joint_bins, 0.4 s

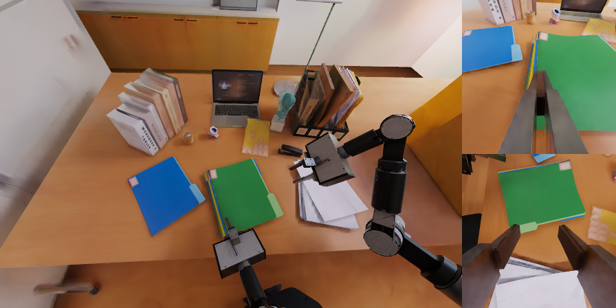R joints 166 -111 -72 -64 5 124 -63, 664 -109 221, 14 49 -86, 98 -21 4, 45. L joints -106 -102 161 -113 48 104 -54, 601 159 97, 86 5 -50, 6 -100 0, 0. Torso joints 497. Base. Camera 483 207 745, 52 -19 -83, -28 -96 4

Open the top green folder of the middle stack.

124 128 126 131 127 124 126 151 133 126 124 129 133 122 133 0 128 128 128 128
